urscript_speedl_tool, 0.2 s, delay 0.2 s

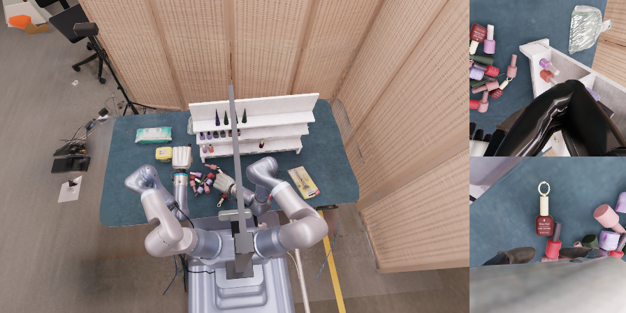R -58 1214 441, -3 100 -6, -87 1 49, 29, tips -12 92 117, -30 119 141, -36 77 107, -45 70 82, -59 66 70. L -212 1042 552, 29 77 56, -6 -57 82, 19, tips -1 92 112, 17 113 143, 21 79 91, 37 76 80, 50 77 62. Camera 1289, 0 89 46, 100 0 0

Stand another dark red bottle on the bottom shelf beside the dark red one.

speedl(in_tool([0.060, 0.015, 0.081, 0.20, -0.10, -0.30]), a=5) # right
rq_move(164) # right
set_thumb([0.000, 0.000, 0.000]) # right
set_index([0.000, 0.000, 0.000]) # right
set_middle([0.000, 0.000, 0.000]) # right
set_ring([0.000, 0.000, 0.000]) # right
set_little([0.000, 0.000, 0.000]) # right
speedl(in_tool([0.000, 0.000, 0.000, 0.00, 0.00, 0.00]), a=5) # left
rq_move(191) # left
set_thumb([0.000, 0.000, 0.000]) # left
set_index([0.000, 0.000, 0.000]) # left
set_middle([0.000, 0.000, 0.000]) # left
set_ring([0.000, 0.000, 0.000]) # left
set_little([0.000, 0.000, 0.000]) # left
